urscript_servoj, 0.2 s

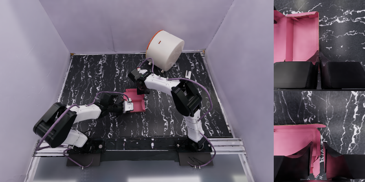R joints 44 121 90 -43 20 38, 346 -29 37, 44 -7 -90, 4 -99 10, 27. L joints -33 84 27 10 39 43, 208 70 28, 11 -81 -58, -99 -4 -13, 1. Camera -127 16 856, 51 0 -86, -1 -100 0
servoj([0.7659, 2.1170, 1.5707, -0.7469, 0.3543, 0.6695]) # right
rq_move(180) # right
servoj([-0.5690, 1.4730, 0.4654, 0.1673, 0.6779, 0.7549]) # left
rq_move(251) # left

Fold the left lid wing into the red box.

servoj([0.7662, 2.1129, 1.5721, -0.7431, 0.3524, 0.6702]) # right
rq_move(182) # right
rq_move(255) # left
